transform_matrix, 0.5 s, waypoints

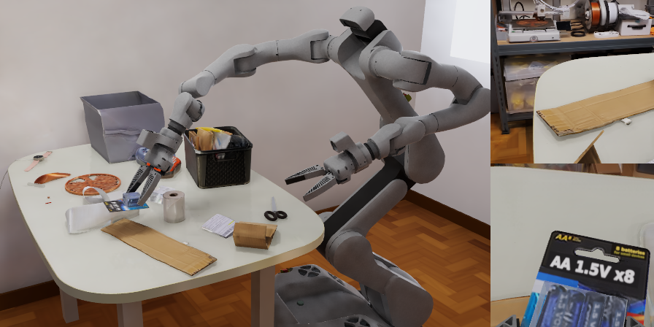R 772 -10 116, 60 20 -78, 32 -95 0, 67. L 339 257 186, 93 -1 -36, -1 -100 0, 119. Camera 1025 1683 841, -32 -88 -34, -94 34 0
right matrix: 0.737 0.318 0.596 0.772 0.248 -0.948 0.199 -0.010 0.628 0.001 -0.778 0.116; gripper: 0.067
left matrix: 0.363 -0.012 0.932 0.339 -0.001 -1.000 -0.013 0.257 0.932 0.004 -0.363 0.186; gripper: 0.119

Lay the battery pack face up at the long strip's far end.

right matrix: 0.739 0.319 0.594 0.777 0.248 -0.948 0.201 -0.006 0.627 -0.001 -0.779 0.065; gripper: 0.052
left gripper: 0.120
